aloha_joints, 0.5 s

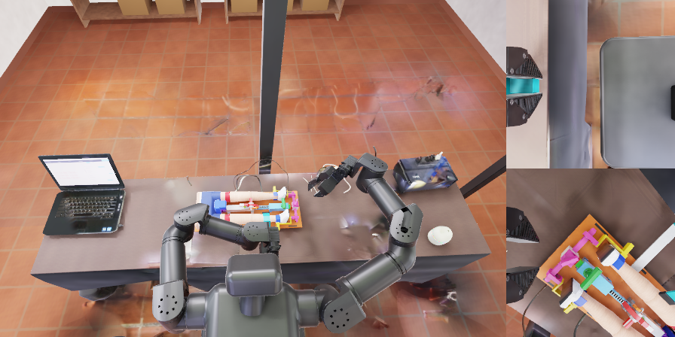R joints -123 -63 131 -80 -24 -33 72, 497 -307 210, 6 30 -95, 72 65 25, 31. L joints -83 11 -103 -115 -13 17 -83, 235 -78 43, 0 0 -100, 0 100 0, 18. Camera -82 -1 1339, 53 -2 -84, -4 -100 0
[-1.447, 0.200, -1.804, -2.002, -0.220, 0.296, -1.448, 0.17, -2.151, -1.092, 2.290, -1.399, -0.411, -0.579, 1.255, 0.29]

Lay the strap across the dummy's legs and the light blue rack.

[-1.461, 0.205, -1.791, -1.905, -0.202, 0.196, -1.436, 0.04, -2.151, -1.092, 2.290, -1.399, -0.411, -0.579, 1.255, 0.28]
